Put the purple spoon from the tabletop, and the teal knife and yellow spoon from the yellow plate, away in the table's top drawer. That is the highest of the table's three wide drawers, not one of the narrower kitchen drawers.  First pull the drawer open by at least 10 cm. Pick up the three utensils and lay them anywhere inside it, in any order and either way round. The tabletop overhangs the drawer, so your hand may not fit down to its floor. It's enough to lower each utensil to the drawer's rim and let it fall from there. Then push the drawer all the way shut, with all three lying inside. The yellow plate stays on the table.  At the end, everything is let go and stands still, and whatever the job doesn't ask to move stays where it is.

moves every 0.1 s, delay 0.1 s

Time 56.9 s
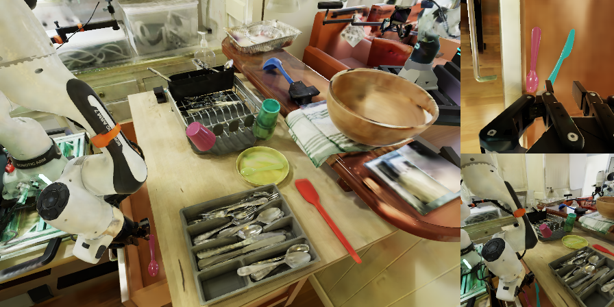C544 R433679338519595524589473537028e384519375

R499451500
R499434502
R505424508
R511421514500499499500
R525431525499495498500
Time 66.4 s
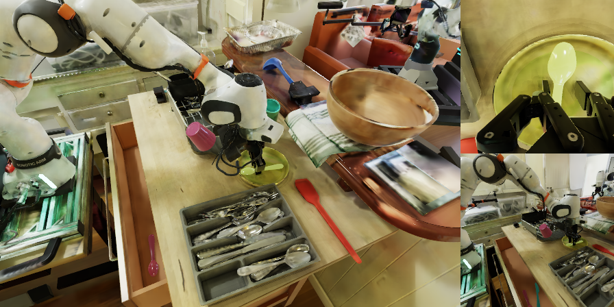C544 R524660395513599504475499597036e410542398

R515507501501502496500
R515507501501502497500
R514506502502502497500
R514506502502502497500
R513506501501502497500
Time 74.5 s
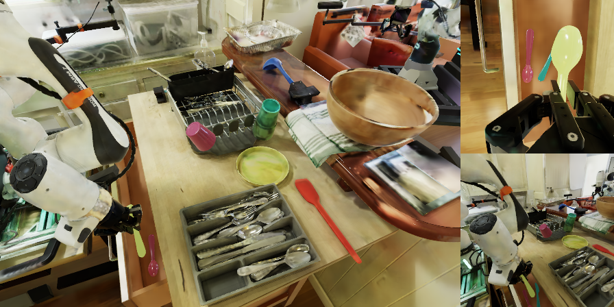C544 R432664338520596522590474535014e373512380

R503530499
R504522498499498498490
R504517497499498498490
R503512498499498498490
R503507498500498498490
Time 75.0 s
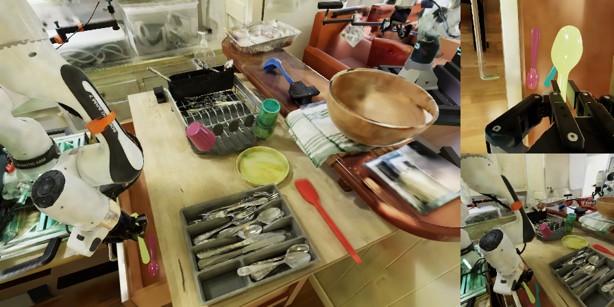C544 R433675338518596521590475535014e384518379

R503505499500498497490
R503503499500498497490
R503502500499498497490
R503502500499498498490
R503503500499498498490
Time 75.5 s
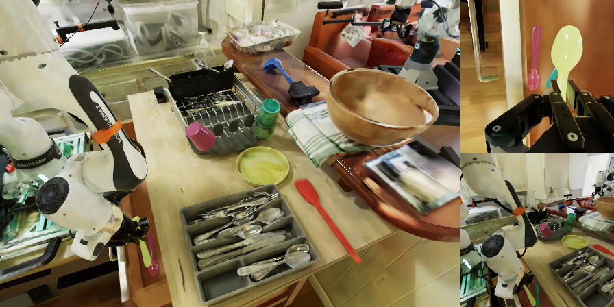C544 R433679338519596522590474535014e387521377

R503502500499498498490
R502500499499498498514
R502498499500498498514
R502495499500498497514
R502494499500498497507
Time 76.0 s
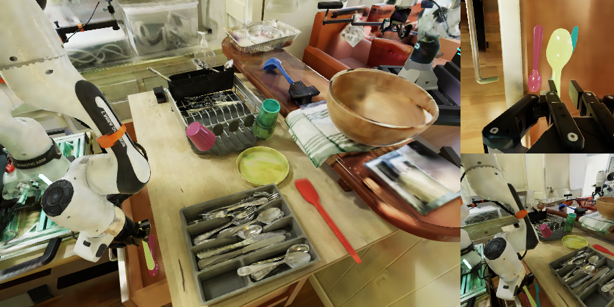C544 R433681338518596521590475535028e389522377

R502493500500498497500
R502493501500498498500
R502493501
R501493502
R501494502
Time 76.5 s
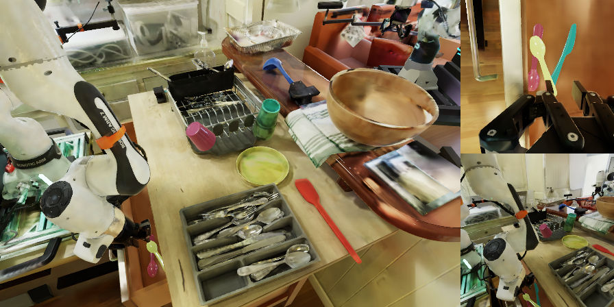C544 R434681338519596522589474537028e389522376

R500495502
R498496502
R496498502
R495499503
R496500502
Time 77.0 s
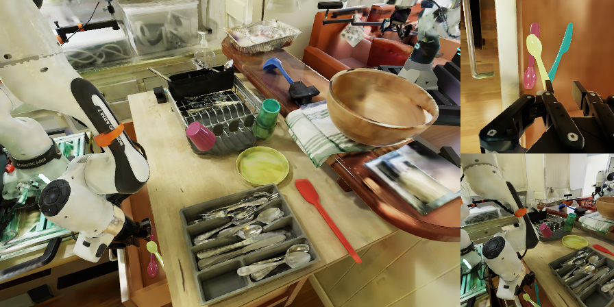C544 R434679338520596522589473537028e388521376

R497500501
hold
hold
hold
hold
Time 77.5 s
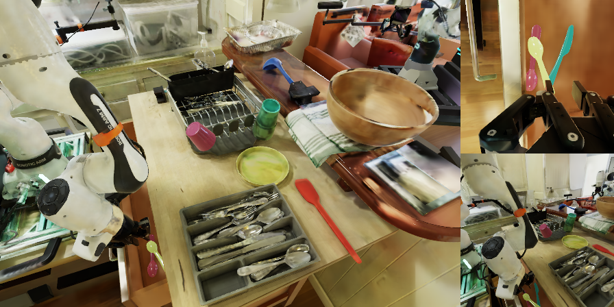C544 R433679338520596522589473537028e386520377

R499486497500500501472
R499472494500500502472
R490456484500501503474
R483445479501502503483
R474457477503502501492
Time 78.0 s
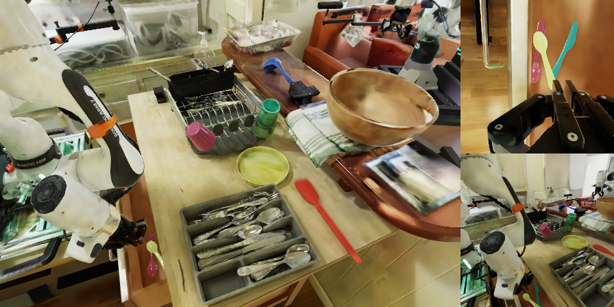C544 R431671332516597519589478541000e382517377

R469474477503503500500
R465491476503503500500
R473500483503502501500
R474506480
R474509477
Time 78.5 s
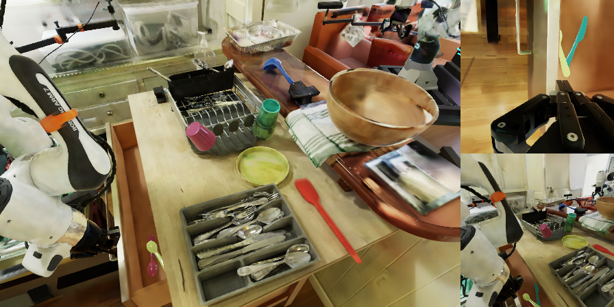C544 R419664322517596520590476537000e372513375

R471512472
R476525474503499500500
R484536478505499498500
R498547485506499497500
R508555490506499497500
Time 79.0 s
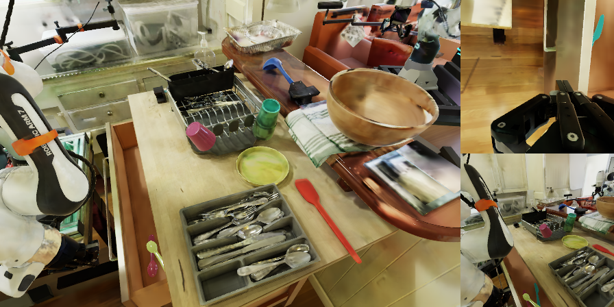C544 R409670316519595523589473537000e375516370

R519552496506498496500
R527547500506498495500
R533535502506499494500
R537526503506500493500
R540521505506500491500
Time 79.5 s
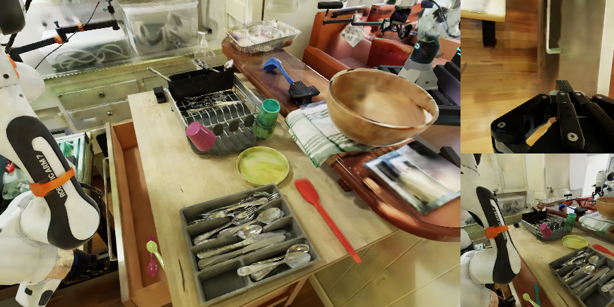C544 R416684319524592530586466537000e386526362

R543520507506500490500
R545523509507500488500
R551526513509500486500
R558529517510499485500
R561530518510499484500
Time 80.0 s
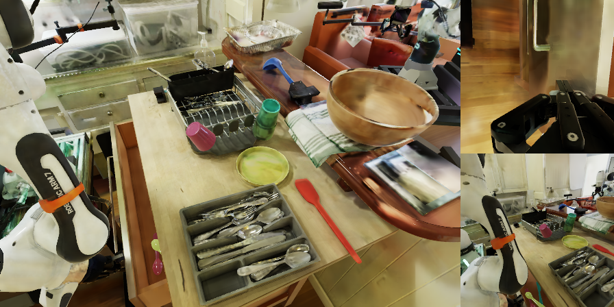C544 R426688322534587536582454535000e389531357

R562532519510499484500
R561533519510499484500
R558532518510499485500
R555531516509500486500
R546526512507500489500
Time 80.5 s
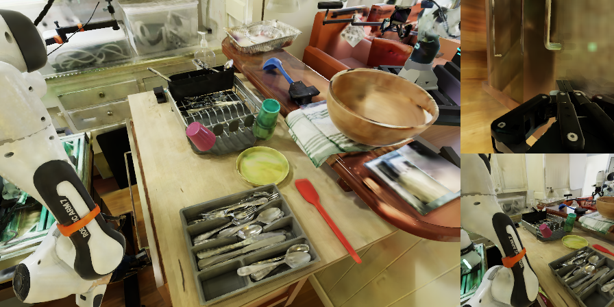C544 R443696329546577545572438532000e394540352

R539520509505501492500
R533515507504501495500
R530512507503501496500
R528510507503502496500
R529510508503502497500
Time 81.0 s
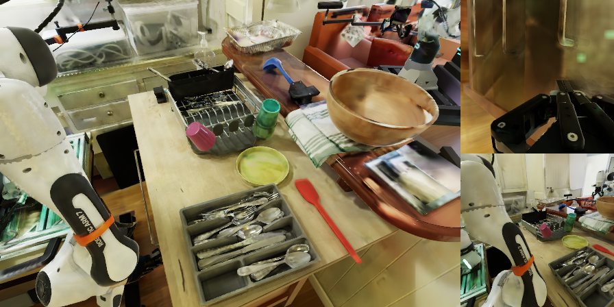C544 R451699332549573547568434531000e396545349

R529511508503502497500
R530511509502502498500
R530511509502503498500
R529511508502503498500
R527512507502503499500
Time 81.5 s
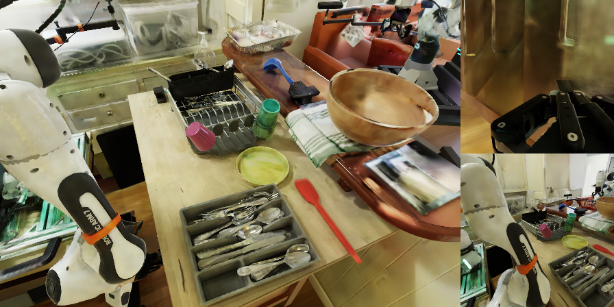C544 R456699334551571548567432530000e397547350

R525512507
R524512506502503500500
R525512507502503500500
R526512507502503500500
R526512507502503500500
R526512507502503500500
R526512507502503500500
R526511507502503500500
R526511507502503500500
R526511507502503500500
R526511507502503500500
R526511507502503500500
R513507502502503501500
R501502497501503501500
R488497492501503502500
R475492486500503503500
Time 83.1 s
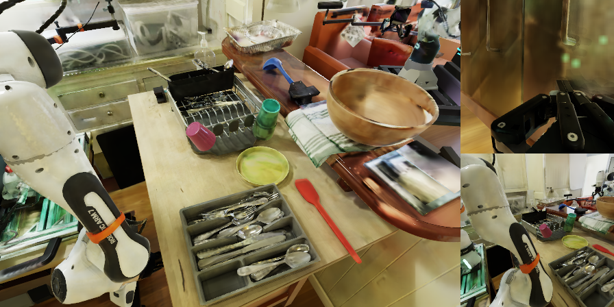C544 R457699334551571548566432531000e397546350

R463487484500502504500
R467487490501502503500
R462474495500501506540
R457461499499501510540
R454448504498501514540
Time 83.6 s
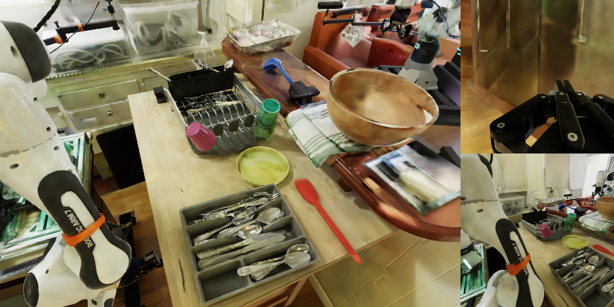C544 R442692327546576545571438532015e391537353

R454438507496502516540
R463443510495502515540
R471451512495503513540
R481470511497503509540
R488486508498503506540
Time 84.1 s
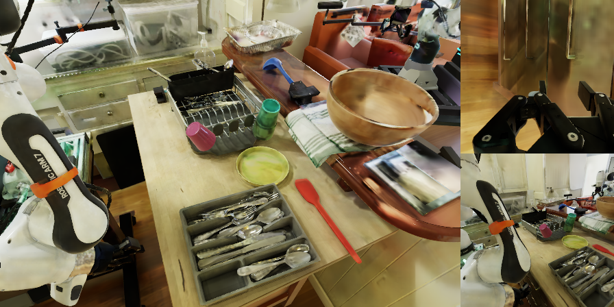C544 R432674328536584542578449535052e383524361

R492498505499503504533
R495504502500502504525
R497506500500502504517
R499505499500502503508
R500505499499502503500
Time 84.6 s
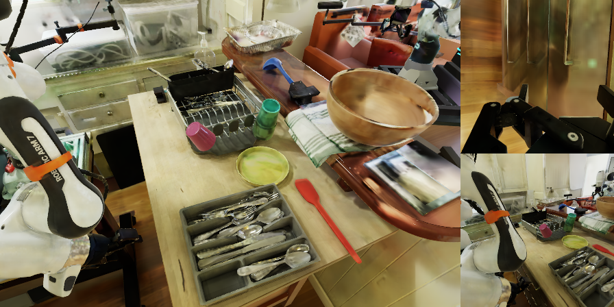C544 R430672329535584541580450534085e380520365

R500505499
R500504499
R500503499
R500502498
R501501498
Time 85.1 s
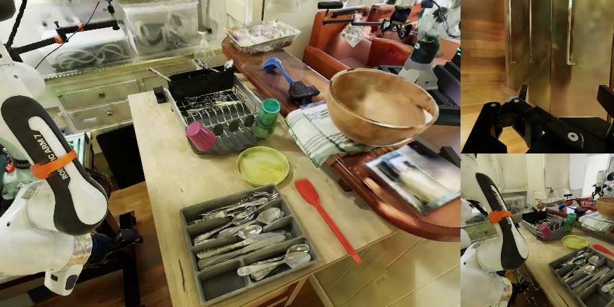C544 R429673329533585540581452534085e381521365

R502500498
R502499499
R502499499
R502499499
R502499499
R502500499
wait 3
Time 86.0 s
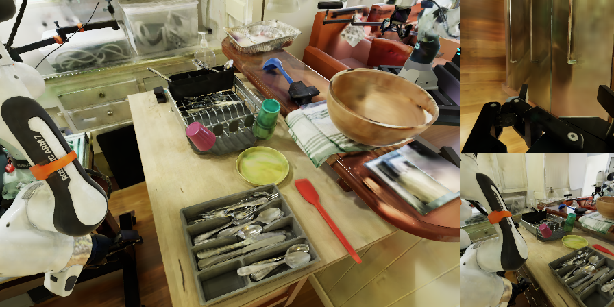C544 R429673329533585540581452534085e381521365

hold
hold
hold
hold
hold
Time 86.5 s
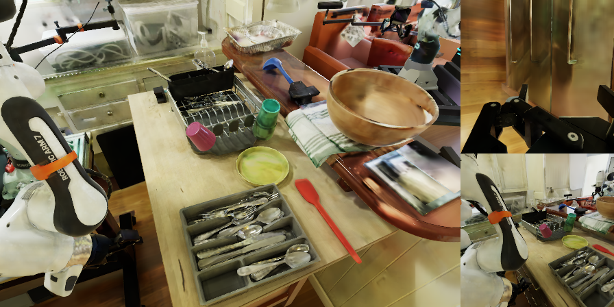C544 R429673329533585540581453534085e381521365

hold
hold
hold
hold
hold
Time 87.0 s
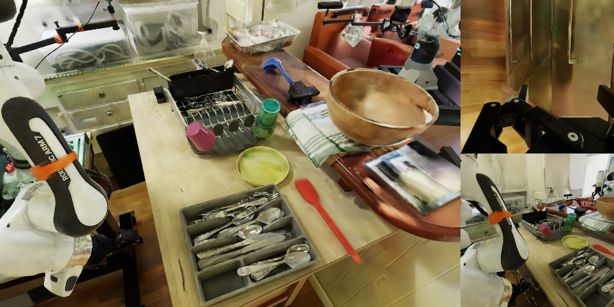C544 R429674329533585540581453534085e381521365

done
